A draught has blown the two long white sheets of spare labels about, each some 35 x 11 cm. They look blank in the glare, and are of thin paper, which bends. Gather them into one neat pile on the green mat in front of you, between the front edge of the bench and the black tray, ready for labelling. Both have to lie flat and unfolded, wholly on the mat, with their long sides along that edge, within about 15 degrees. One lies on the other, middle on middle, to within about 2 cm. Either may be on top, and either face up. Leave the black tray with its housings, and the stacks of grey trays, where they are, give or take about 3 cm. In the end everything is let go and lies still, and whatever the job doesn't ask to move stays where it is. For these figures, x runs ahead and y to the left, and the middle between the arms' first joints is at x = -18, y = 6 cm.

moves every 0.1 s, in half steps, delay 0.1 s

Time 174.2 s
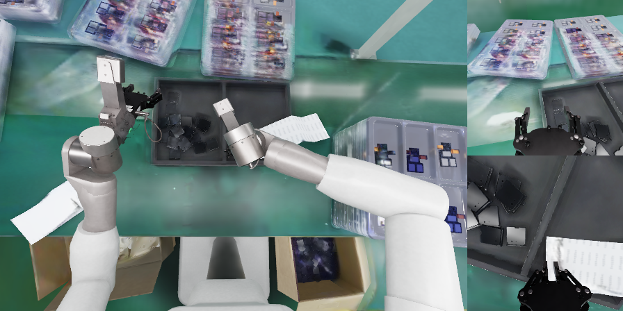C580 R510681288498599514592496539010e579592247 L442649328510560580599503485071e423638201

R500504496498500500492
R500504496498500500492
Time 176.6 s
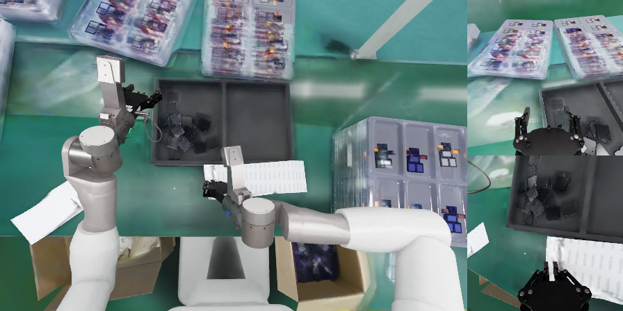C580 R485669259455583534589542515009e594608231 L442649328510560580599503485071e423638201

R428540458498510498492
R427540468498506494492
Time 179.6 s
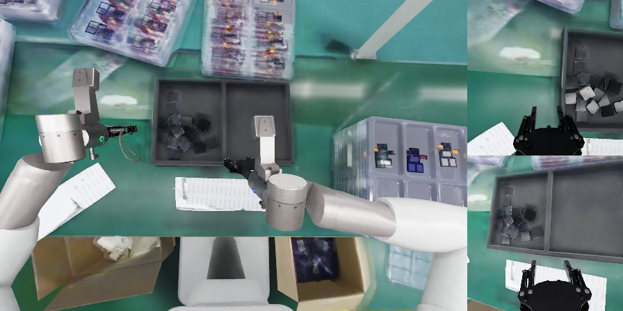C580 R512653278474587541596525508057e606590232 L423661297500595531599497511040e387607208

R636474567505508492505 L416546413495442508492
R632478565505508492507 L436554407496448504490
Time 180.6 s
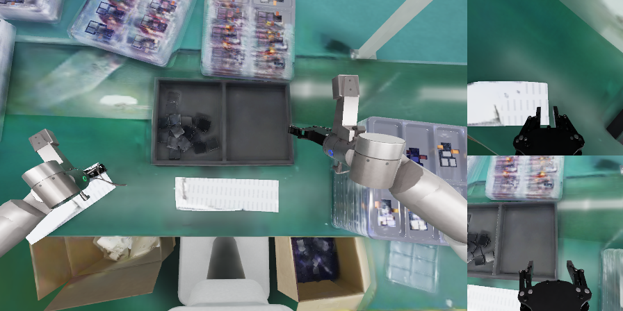C580 R555645298486587547599514503067e623581214 L398678268482597519580504560025e373587192

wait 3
L498508498
L498512498
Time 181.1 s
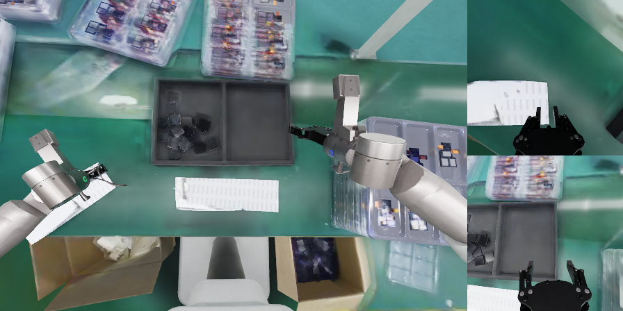C580 R555645298486587547599514503067e623581213 L398679267482597519580503560025e373587191

L496512498500498502500
L496512500
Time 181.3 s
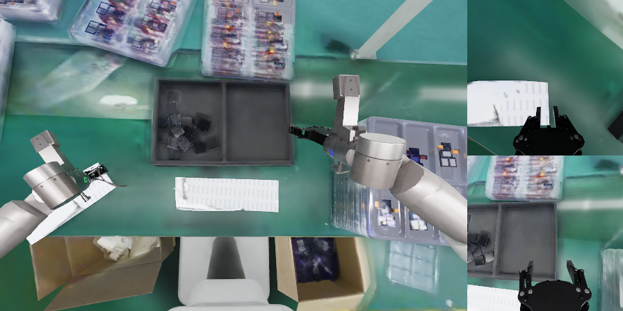C580 R555645298486587547599514503067e623581213 L398680267482597519580503560025e373588191

L496514500
L496512500
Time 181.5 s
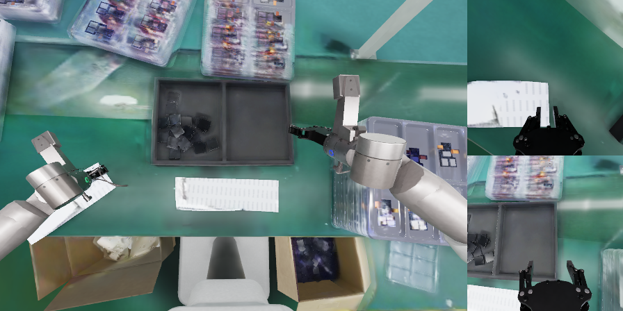C580 R555645298486587547599514503067e623581213 L398681267481596519579504561025e374588192

L498514498
L500516500
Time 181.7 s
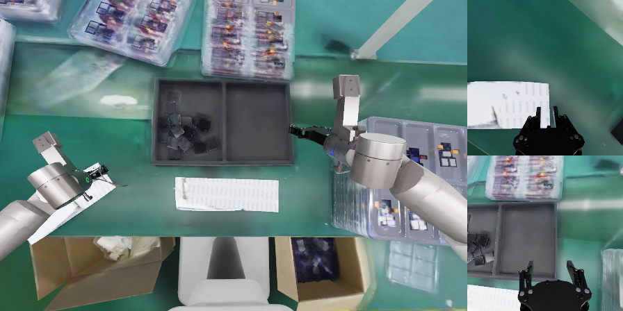C580 R555645298486587547599514503067e623581213 L397682267481596519579504561025e374589192

L500514500
L500514500
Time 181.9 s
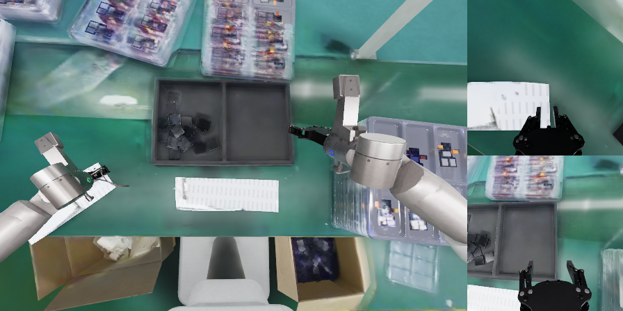C580 R555645298486587547599514503067e623581213 L398683267481596518579504561025e374589192

L498516500
L498514500
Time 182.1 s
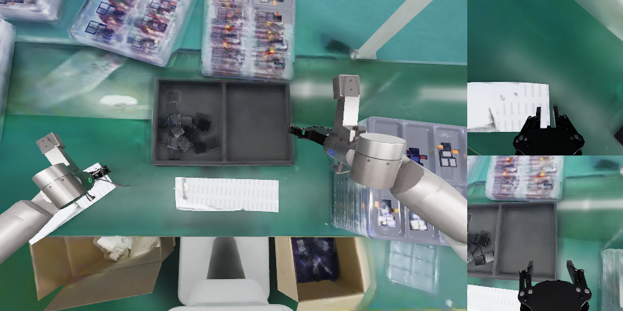C580 R555645298486587547599514503067e623581213 L398685267481596519579504561025e374590192

L498514500
L500516500
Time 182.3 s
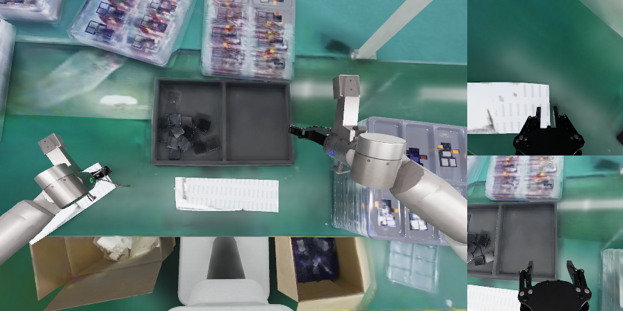C580 R555645298486587547599514503067e623581213 L397686267481596519579504561025e374591192

L500514500
L500500500
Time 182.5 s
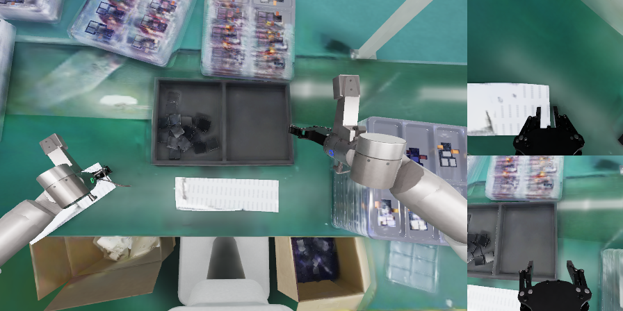C580 R555645298486587547599514503067e623581213 L397687267481596519579504561024e374591192

L500500500
hold
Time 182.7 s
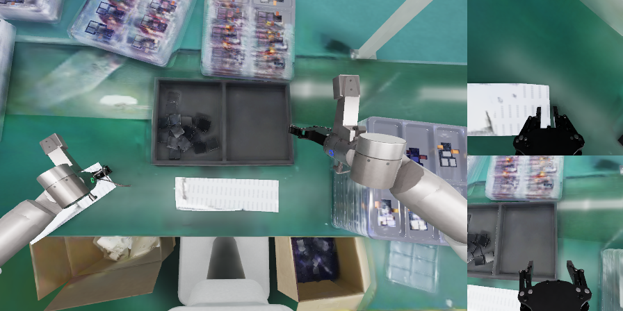C580 R555645298486587547599514503067e623581213 L397687267481596519579504561024e374591192

hold
L500504500500500500476
L500506500500500500476
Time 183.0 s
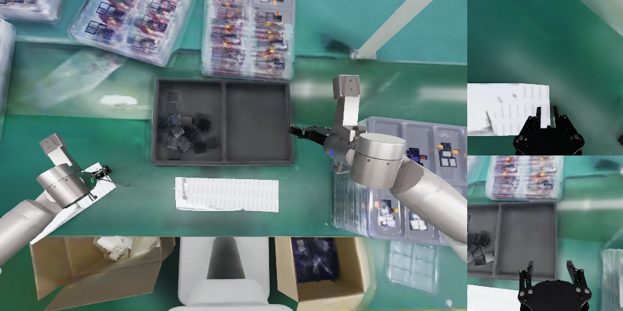C580 R555645298486587547599514503067e623581213 L397687267481596519579504561018e375591192

L502506500500500500488
L500504500500500500493
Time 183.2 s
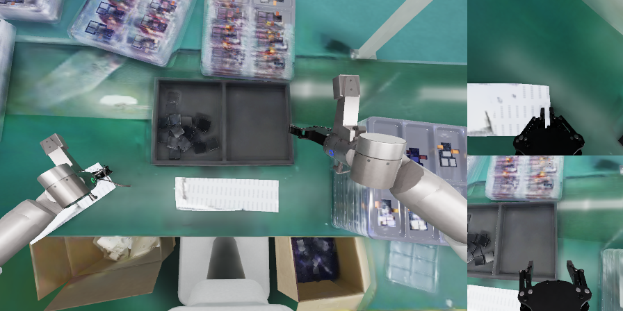C580 R555645298486587547599514503067e623581213 L398687267481596519579504561009e375592192

L500502500500500500493
L500502500500500500493
L510492499504502496493
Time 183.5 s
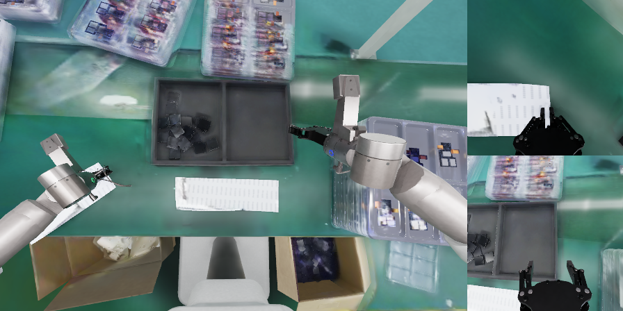C580 R555645298486587547599514503067e623581213 L398687267481596519579504561009e375591192

L520484498507504489492
L538470493514508481492
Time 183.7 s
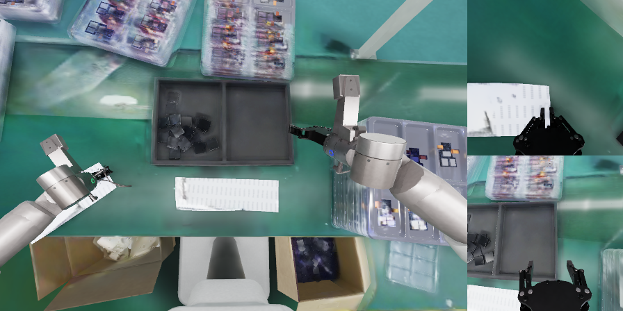C580 R555645298486587547599514503067e623581213 L399687267484597520580501560009e374590191

L547458490518510476492
L566464474512518479492
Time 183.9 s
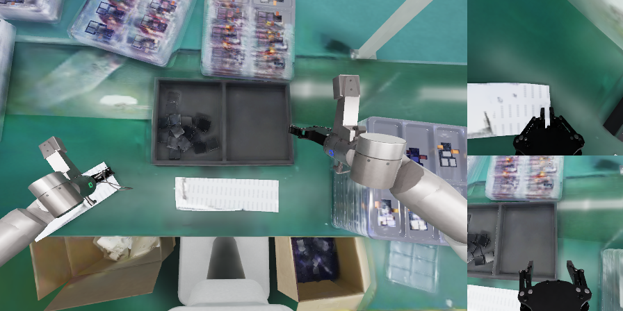C580 R555645298486587547599514503067e623581213 L404683267493596527581490557009e372584189

L584474469511522483492
L593482464509524483492
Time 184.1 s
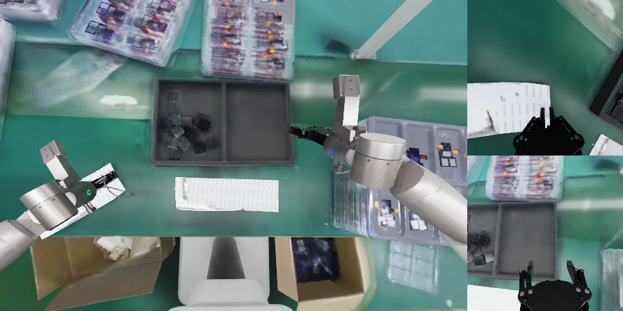C580 R555645298486587547599514503067e623581213 L411680265502595532584481551009e371578187

L595486464509524483492
L596488468509524483492
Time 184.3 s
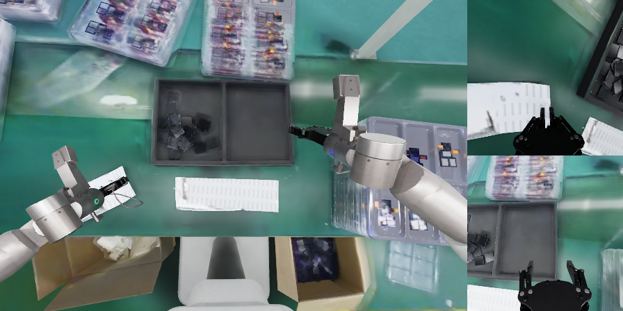C580 R555645298486587547599514503067e623581213 L421678261511593535586474543009e371575186

L598490470505524486492
L598494478503522490492
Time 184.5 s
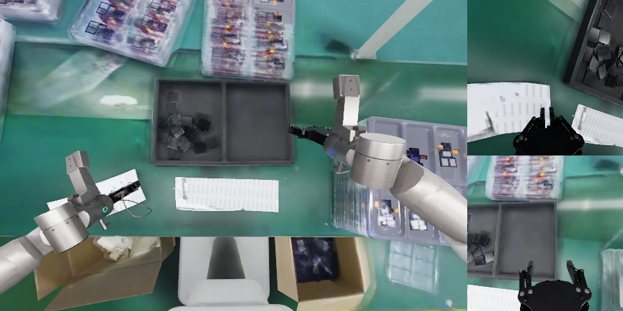C580 R555645298486587547599514503067e623581213 L431677258519591536588468534009e371576186

L605494483501522492492
L607494487501520492492
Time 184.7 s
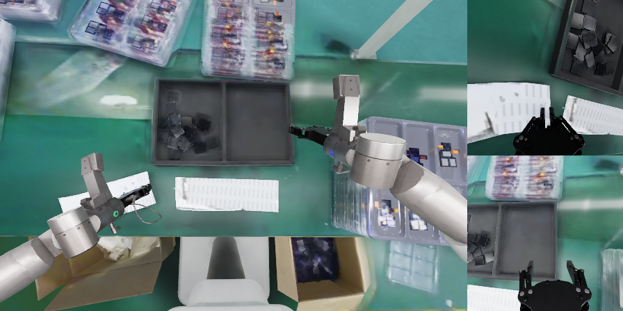C580 R555645298486587547599514503067e623581213 L441677256525590535590465527009e372580187

L608492495503520490492
L608494493503522490492
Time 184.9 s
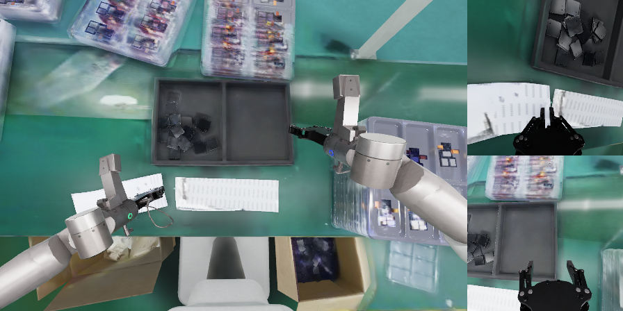C580 R555645298486587547599514503067e623581213 L452676255530590533590462521009e373588188

L606496493503522492492
L606498493501516494492e546598522
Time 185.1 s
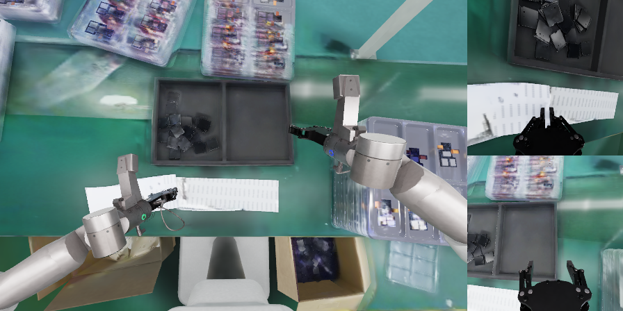C580 R555645298486587547599514503067e623581213 L462676254535588531591460513009e376596191

L604500493502512496492e556600523
L606502491499510494492
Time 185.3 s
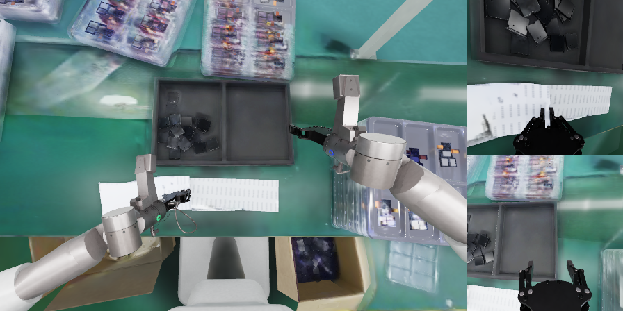C580 R555645298486587547599514503067e623581213 L473676253537588530591459508009e381606193

L605506489499512494492
L604506495502512496492
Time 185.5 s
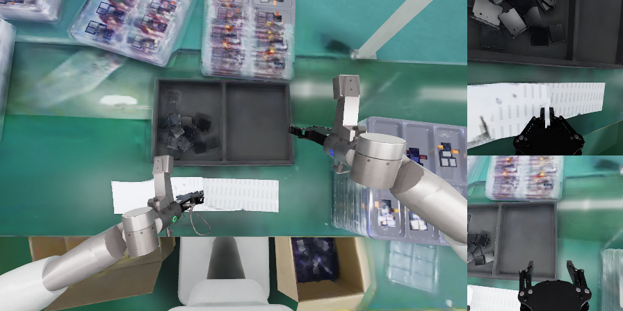C580 R555645298486587547599514503067e623581213 L483677252540587528590457505009e387614196

L602506493502510496492
L604506493502508496492
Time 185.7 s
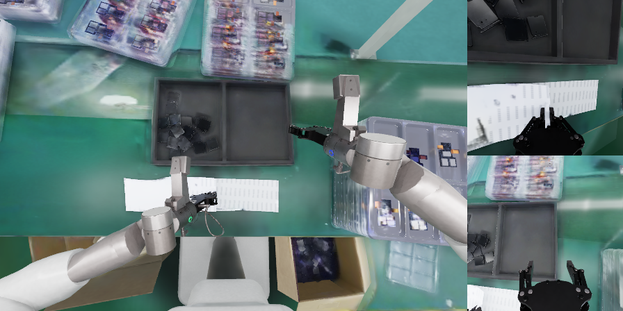C580 R555645298486587547599514503067e623581213 L494678251542587527590456501009e395621200

L602508493
L598508496500504498492
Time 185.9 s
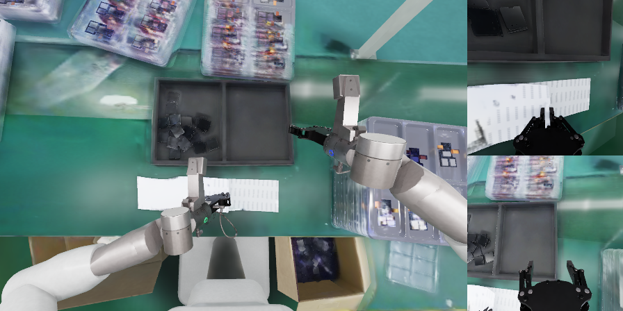C580 R555645298486587547599514503067e623581213 L504679250544586526589455499009e403627203

L596508498
L578508501
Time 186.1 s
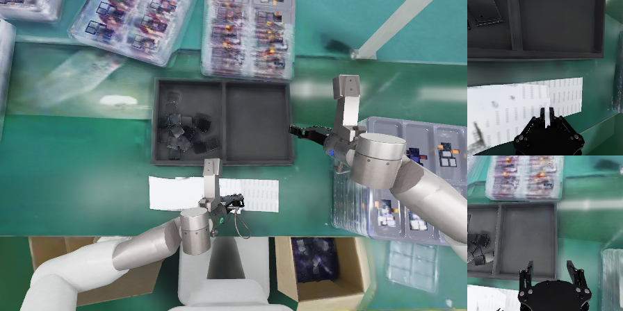C580 R555645298486587547599514503067e623581213 L514680249545586525589454498009e411631205

L566506498
L544504500500500498492
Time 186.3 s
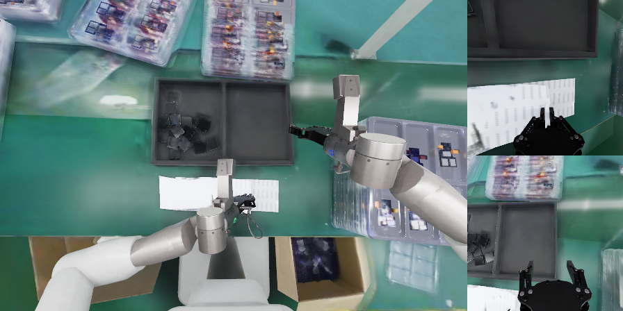C580 R555645298486587547599514503067e623581213 L522680249545586525589454498009e418634207

L532502501e520498522
L514500505e508494519
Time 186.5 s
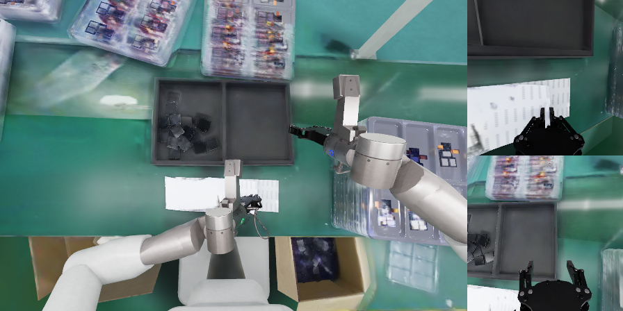C580 R555645298486587547599514503067e623581213 L526681248546585524588453498009e422635208

L504498506
hold
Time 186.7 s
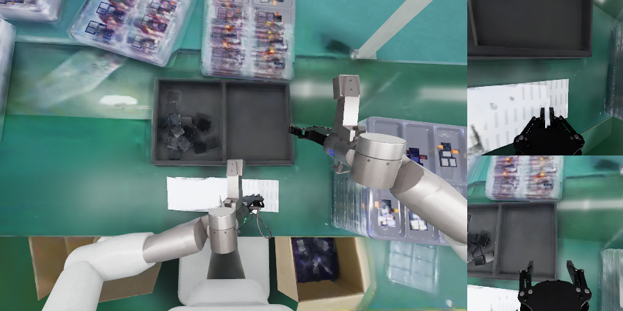C580 R555645298486587547599514503067e623581213 L527681249546585525588453498009e422634210

hold
hold
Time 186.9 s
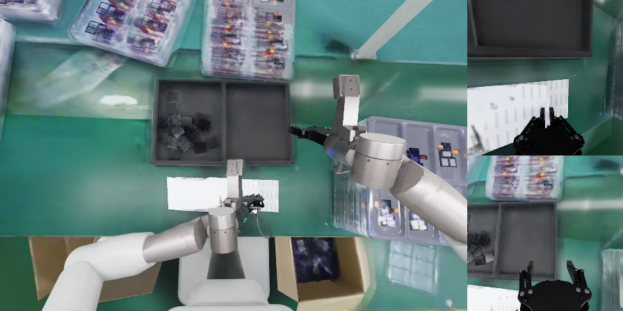C580 R555645298486587547599514503067e623581213 L527681249546585525588453498009e422634210

hold
hold
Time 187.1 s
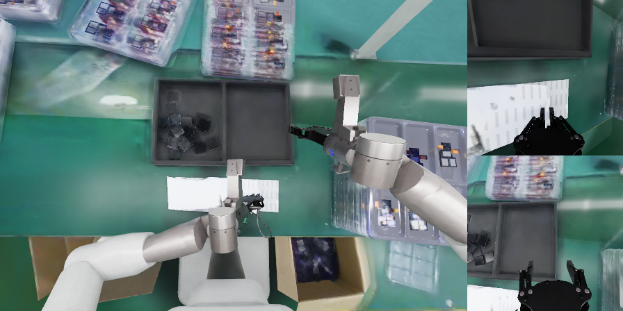C580 R555645298486587547599514503067e623581213 L527681249546585525588453498009e422634210

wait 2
L516502499
L530504497
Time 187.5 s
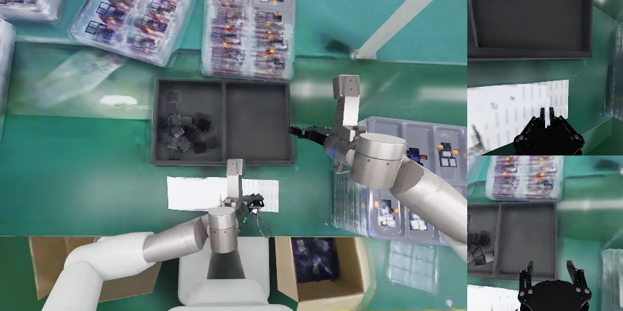C580 R555645298486587547599514503067e623581213 L528681249546585525588453498009e423634211

L542506496
L546508498
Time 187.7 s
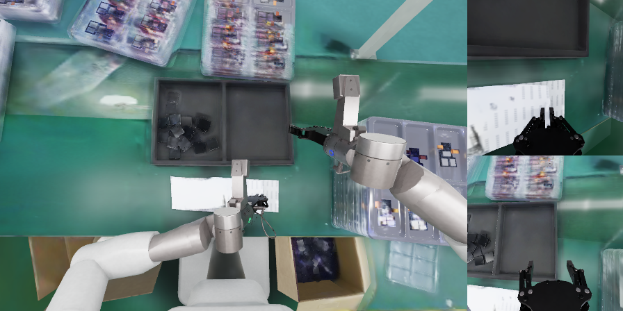C580 R555645298486587547599514503067e623581213 L532681249546585525588453498009e426635211

L538506497
L528504498502498502492
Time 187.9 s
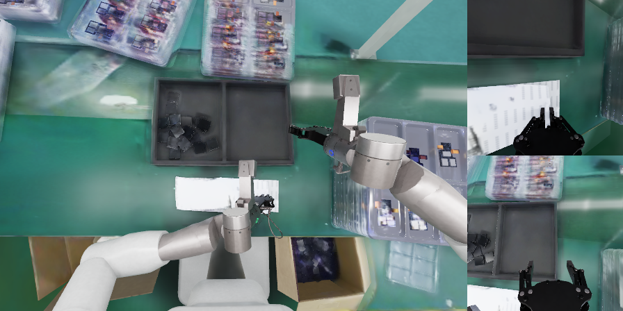C580 R555645298486587547599514503067e623581213 L536682248546585525588453498009e431636212

L512502501e511494517
L504502498e499492516
